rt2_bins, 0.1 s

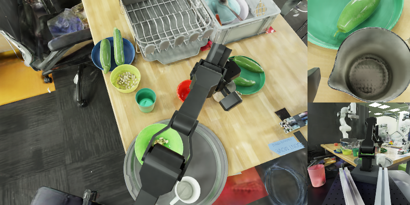R 607 2 91, 56 -30 -77, -48 -88 0, 86. Camera 164 6 743, 35 24 -91, 56 -83 0

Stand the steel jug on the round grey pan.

0 131 126 123 128 128 128 1
